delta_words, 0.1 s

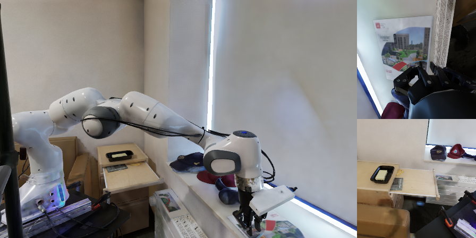R 269 451 548, 19 98 6, -93 20 -32, 30. Camera 543, 0 13 99, 100 -2 0

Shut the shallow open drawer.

R left 46 up 18 away 23 cw 4 tipleft 2 open 1
